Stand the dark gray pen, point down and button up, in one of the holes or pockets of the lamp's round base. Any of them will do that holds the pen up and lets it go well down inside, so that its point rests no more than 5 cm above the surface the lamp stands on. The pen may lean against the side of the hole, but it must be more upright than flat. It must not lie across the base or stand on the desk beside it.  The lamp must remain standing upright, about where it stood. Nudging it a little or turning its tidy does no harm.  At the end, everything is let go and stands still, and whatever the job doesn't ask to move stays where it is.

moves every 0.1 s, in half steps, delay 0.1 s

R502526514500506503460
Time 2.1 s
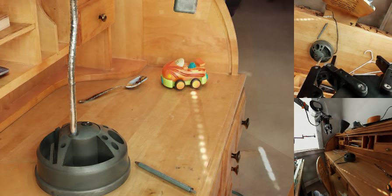C524 R506527366489599506493505400084e629440339

R504552528499512504460
R505576542499518507460
R508588552499522507466
R506590555499522507476
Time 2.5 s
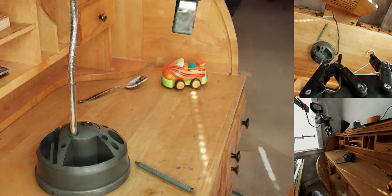C524 R506534370487599506489505401057e628440339

R506588555499524507486
R503586555501524508500
R502586557502524507500
R500586556502522507500
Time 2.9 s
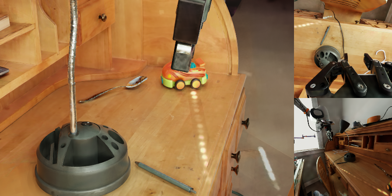C524 R507548377485599507478503402038e622439340

R499586557502522507500
R499586560502522507500
R499586560502524507500
R499586560504524505500
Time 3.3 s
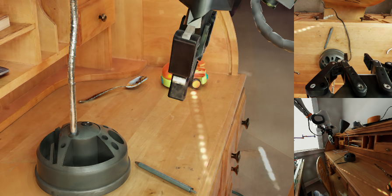C524 R508560384482598508468502405038e614438343

R497588559504524505500
R497588559504522505500
R497590559504522505500
R497592559504522505500
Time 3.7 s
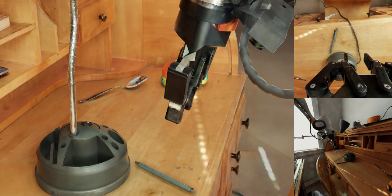C524 R508573392480597511458502409038e602438348

R497592559502522507500
R497594556502524507500
R498594554502524507500
R496590550501524506500
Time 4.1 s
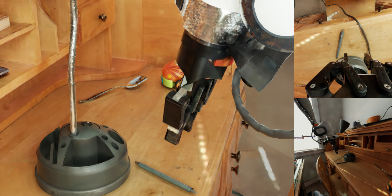C524 R509586399478597514449501414038e588441354

R491568541502520504500
R487558536502518504500
R487548530501516506500
R488544526501514506500
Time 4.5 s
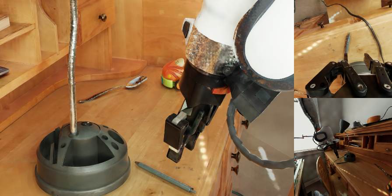C524 R510596404478596517441501419038e577446360

R489540524501514506500
R488534521501512506500
R488528519500510503500
R488524516500510503500
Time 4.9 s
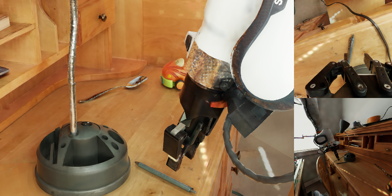C524 R511602406478596519438501422038e571449363

R489520514499510504500
R489518514501508506500
R489518514501508506500
R489514511500506503500
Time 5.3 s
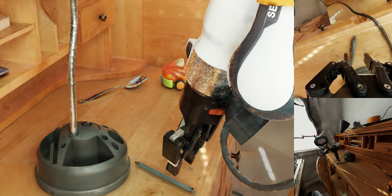C524 R511605408478596519436501424038e569451365

R488508509500506503500
R487504507500506503500
R488500506
R486500505
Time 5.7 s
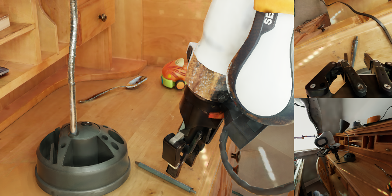C524 R511606408478596520435501424038e567453366

R488500503
R489500501
R493500499
R496500499
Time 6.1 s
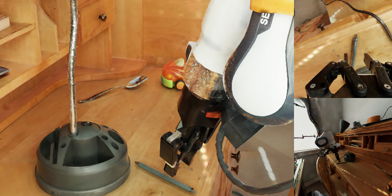C524 R510606409477595520433500425038e567453366

hold
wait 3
R500506500
R502512501
R502518501
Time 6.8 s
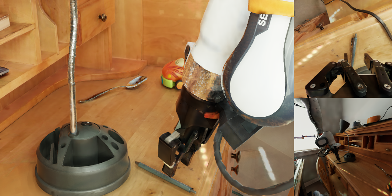C524 R509606409477595520433500426038e566453366

R502522501
R500518503
R500518503
R499518504
